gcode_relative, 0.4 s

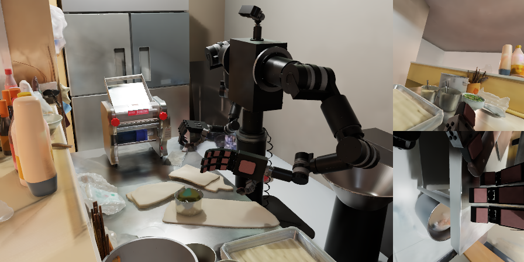R 243 -427 21, 67 65 -37, 68 -73 -4, 25, tips -24 92 160, -27 136 163, -40 133 119, -37 152 94. L 345 486 207, 76 1 -65, -65 0 -76, 122, tips -34 -91 164, 69 -223 214, 65 -250 188, 61 -267 155. Camera 948 1676 922, -32 -88 -34, -94 34 0

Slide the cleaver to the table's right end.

T1 G91 G1 X-4.7 Y-23.2 Z0.2 A0.5 B0.0 C3.1 S23.8
